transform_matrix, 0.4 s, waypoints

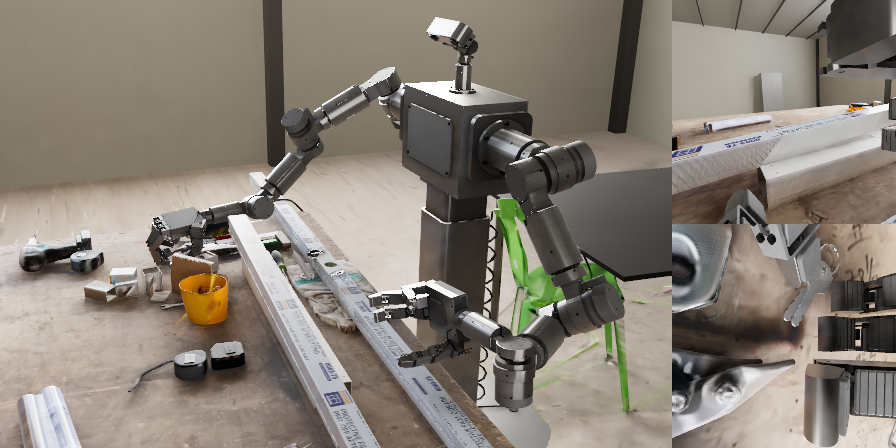R 690 -394 6, 12 7 -99, -93 37 -9, 13, tips -59 -77 127, -63 -103 127, -33 -101 107, -6 -90 64. L 367 427 130, 93 1 -36, 13 -94 32, 129, tips -62 47 147, -95 192 126, -74 219 119, -11 105 32. Camera 943 1678 861, -32 -88 -34, -94 34 0
right matrix: -0.356 -0.926 0.124 0.690 -0.928 0.366 0.071 -0.394 -0.111 -0.090 -0.990 0.006; gripper: 0.013; thumb: -0.059 -0.077 0.127; index: -0.063 -0.103 0.127; middle: -0.033 -0.101 0.107; ring: -0.006 -0.090 0.064
left matrix: 0.336 0.128 0.933 0.367 0.341 -0.940 0.006 0.427 0.878 0.316 -0.359 0.130; gripper: 0.129; thumb: -0.062 0.047 0.147; index: -0.095 0.192 0.126; middle: -0.074 0.219 0.119; ring: -0.011 0.105 0.032

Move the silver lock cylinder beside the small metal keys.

right matrix: -0.359 -0.925 0.124 0.688 -0.927 0.368 0.068 -0.394 -0.108 -0.090 -0.990 0.015; gripper: 0.010; thumb: -0.060 -0.080 0.124; index: -0.060 -0.094 0.118; middle: -0.036 -0.110 0.117
left matrix: 0.336 0.126 0.933 0.367 0.340 -0.940 0.004 0.427 0.878 0.316 -0.359 0.130
